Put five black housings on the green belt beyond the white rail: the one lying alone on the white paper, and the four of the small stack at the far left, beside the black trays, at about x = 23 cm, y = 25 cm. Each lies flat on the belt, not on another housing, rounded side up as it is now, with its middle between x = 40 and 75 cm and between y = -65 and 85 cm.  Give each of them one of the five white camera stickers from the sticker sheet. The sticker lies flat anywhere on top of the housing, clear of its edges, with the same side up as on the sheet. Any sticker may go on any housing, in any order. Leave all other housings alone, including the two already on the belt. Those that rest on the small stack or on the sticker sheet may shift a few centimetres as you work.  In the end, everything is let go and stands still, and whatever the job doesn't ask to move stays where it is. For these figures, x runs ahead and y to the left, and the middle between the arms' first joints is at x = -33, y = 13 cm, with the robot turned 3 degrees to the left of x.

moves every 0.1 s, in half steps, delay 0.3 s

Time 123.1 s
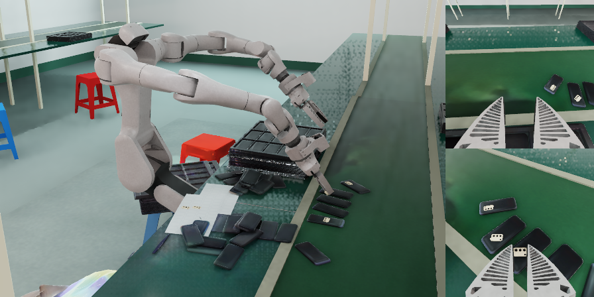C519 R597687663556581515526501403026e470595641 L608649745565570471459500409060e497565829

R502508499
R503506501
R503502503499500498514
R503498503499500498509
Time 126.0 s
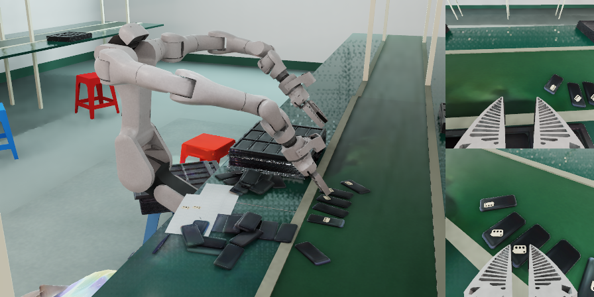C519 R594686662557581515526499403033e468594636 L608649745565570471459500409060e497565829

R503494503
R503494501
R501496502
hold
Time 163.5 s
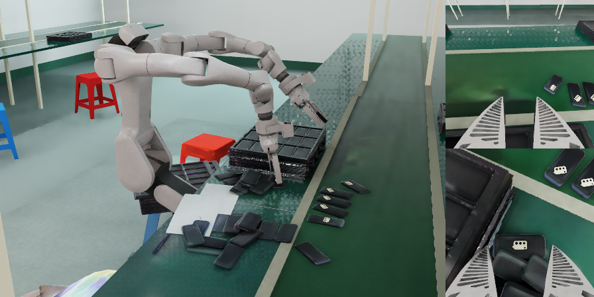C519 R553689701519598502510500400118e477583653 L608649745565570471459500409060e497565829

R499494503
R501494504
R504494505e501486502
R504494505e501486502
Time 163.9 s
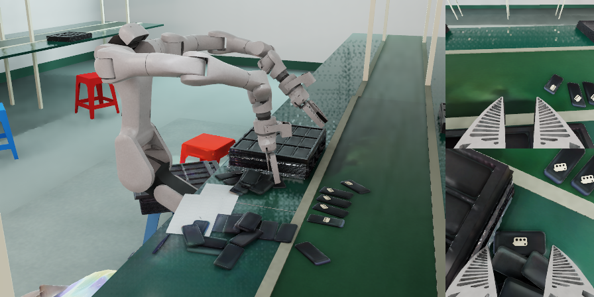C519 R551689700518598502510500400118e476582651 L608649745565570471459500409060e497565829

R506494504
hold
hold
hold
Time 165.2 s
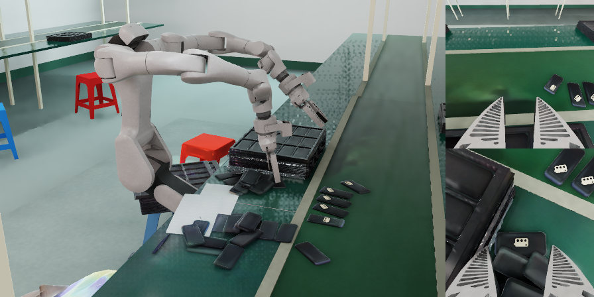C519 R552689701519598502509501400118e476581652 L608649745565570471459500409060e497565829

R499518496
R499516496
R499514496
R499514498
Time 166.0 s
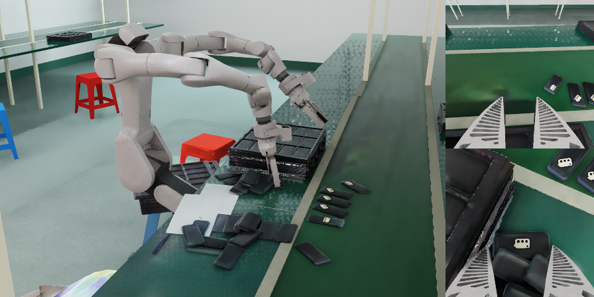C519 R552693702519598503509501400118e476584652 L608649745565570471459500409060e497565829

R499506496498500501495
R499506496498500501495
R497506497498500501492
R496504500500500500492
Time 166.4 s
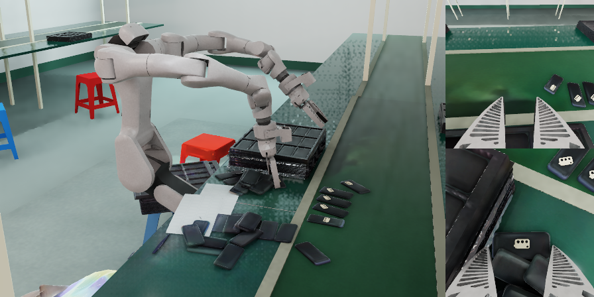C519 R552694701519598503509501400117e476584653 L608649745565570471459500409060e497565829

R496504500500500500492
R496502501500500500495
R498502501500498500495
R496502501500498500506
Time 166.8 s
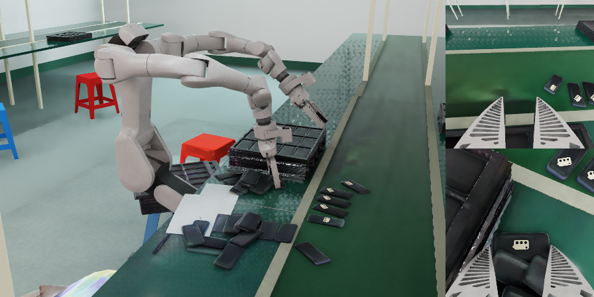C519 R552694701519598502508500400112e476584653 L608649745565570471459500409060e497565829

R496502501
R498504501
R498504501
R496502501
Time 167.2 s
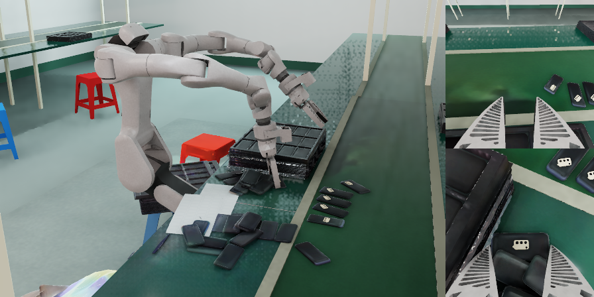C519 R552694701520598502509500400112e476584652 L608649745565570471459500409060e497565829

R498502501
R498502501
R497502499
R496504501
R498502501
R498502501
R497502499
R498504501
R497500499
R498496494
R497494493499500498500
R498490490500500496500
R504490488500500489500
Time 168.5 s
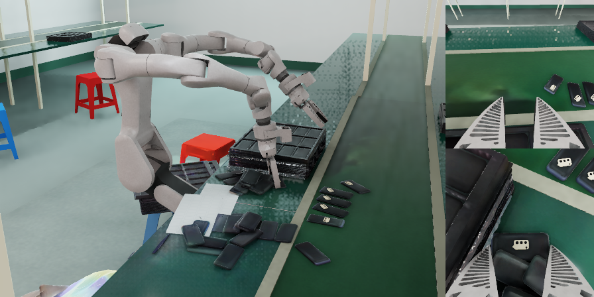C519 R552694701520598502509500400112e476584651 L608649745565570471459500409060e497565829

R508490488499502485500
R507490491500502483500
R507488491501502480500
R505490492500502478500
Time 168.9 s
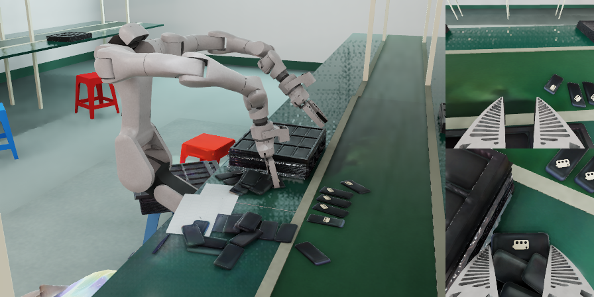C519 R551693700523597503510501400112e475582646 L608649745565570471459500409060e497565829

R505490492502500478500e480482458
R506492493502500476500e481484460
R511486496503502473500
R507488497503502475500
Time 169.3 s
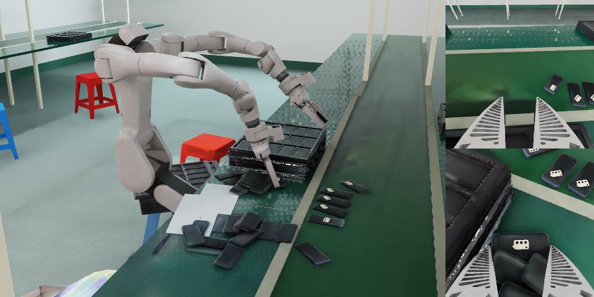C519 R551693700536593504509500400112e471581638 L608649745565570471459500409060e497565829

R506492493502502476500
R506496493502502478500
R507498495503502480500
R514498491501502487500e496496495
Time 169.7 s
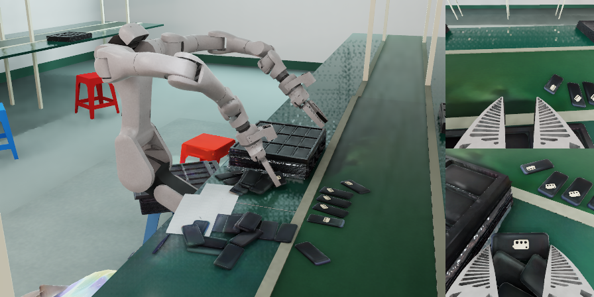C519 R553691699552585505510500400112e467580631 L608649745565570471459500409060e497565829

R519498488501502491500e503488501
R533488492500500494500
R536488487
R527490488
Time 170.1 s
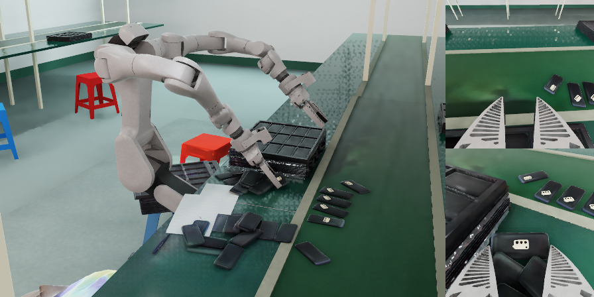C519 R554691698562579506509500400112e465582627 L608649745565570471459500409060e497565829

R522490490
R521488492
R519486495
R516488496
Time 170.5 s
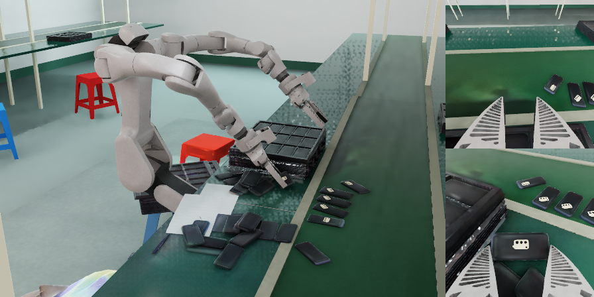C519 R559690696563577505509499400112e465581628 L608649745565570471459500409060e497565829

R515490494
R515490494501500502500
R515488494
R516486496
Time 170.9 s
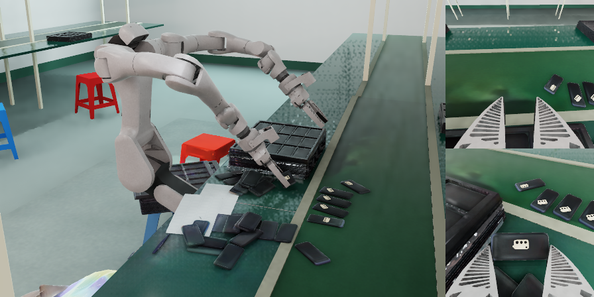C519 R562689694563577505509499400112e465580628 L608649745565570471459500409060e497565829

R510490498
R506492500
R504494500
R504494500
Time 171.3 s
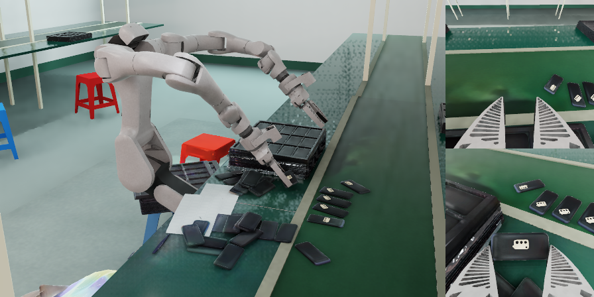C519 R563688694562578506510499400112e466579628 L608649745565570471459500409060e497565829

R504494500
R504496500
hold
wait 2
R510490477
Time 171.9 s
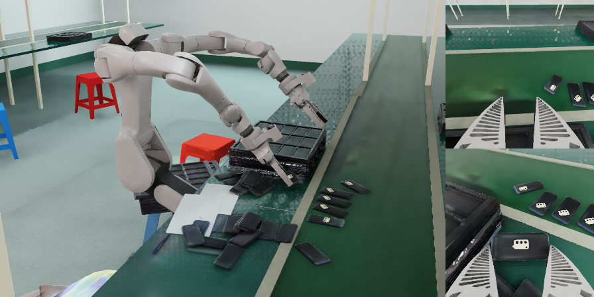C519 R564688694562578506509500400112e465579628 L608649745565570471459500409060e497565829

R521482454501500502500
R522484428499500503500
R516492417
R511494432498498501500
R511496432
R508498424499498503500e472504470
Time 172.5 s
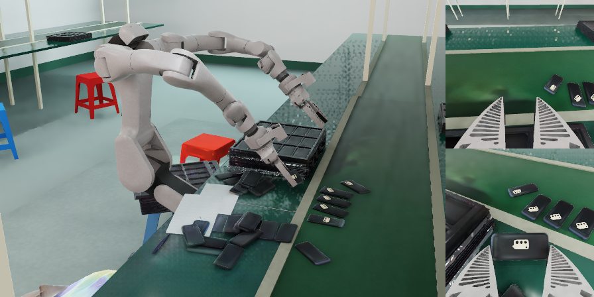C519 R567685685561579507510501401112e463576625 L608649745565570471459500409060e497565829

R509500415e472508470
R505504445
R500508444497498503500
R501508434
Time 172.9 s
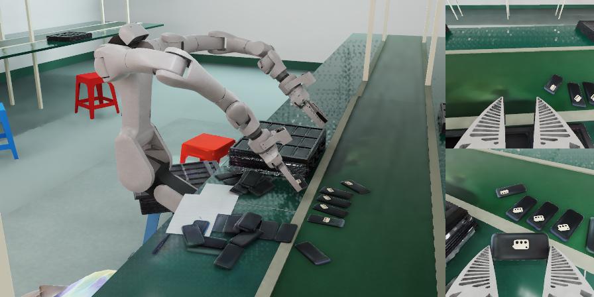C519 R569684672560579508512501401112e459574620 L608649745565570471459500409060e497565829

R506502414496498501500
R505500445
R504500443e484508487
R504502432499498503500e482512486
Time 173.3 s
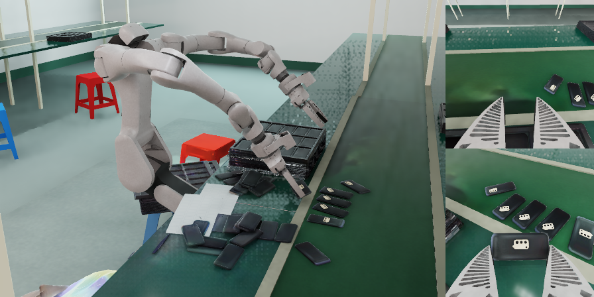C519 R569685659558581508513501401112e455574616 L608649745565570471459500409060e497565829

R503506418
R501508446499498503500
R498508445
R500508432497498503500
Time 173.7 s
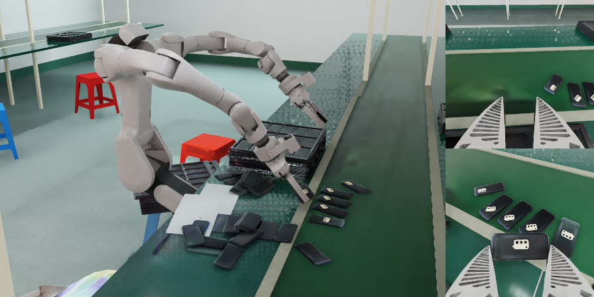C519 R571684649558581509514501401111e452575614 L608649745565570471459500409060e497565829

R502506416
R502504444496498501500
R500504444
R500506432499498503500
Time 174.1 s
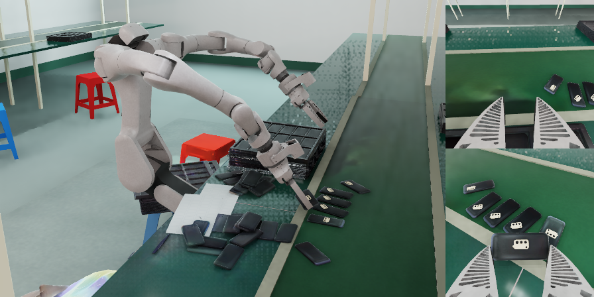C519 R571684638556582510515501401111e451575613 L608649745565570471459500409060e497565829

R501506416498498505500e497524499
R498510443e500522500
R488520445
R488522434499498503500
